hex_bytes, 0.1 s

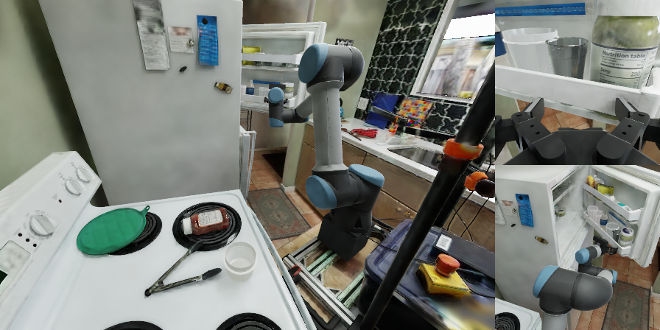R 192 194 1294, 16 26 95, 99 -1 -17, 85. Camera 531, 2 45 89, 100 -6 0

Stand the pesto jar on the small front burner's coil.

89A86D8217C57EB812002
